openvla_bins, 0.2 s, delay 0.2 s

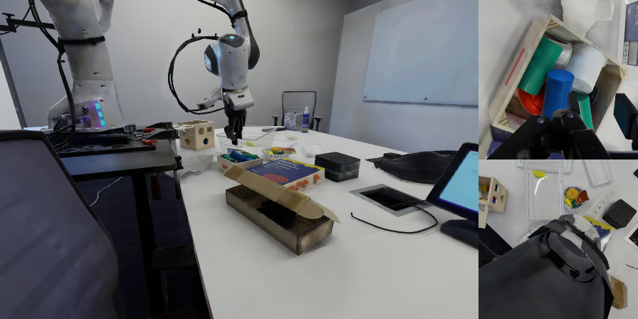R -9 -78 820, 3 73 68, 42 -63 66, 36. Camera 315, 0 -95 -31

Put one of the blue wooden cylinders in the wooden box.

130 130 122 130 136 128 107
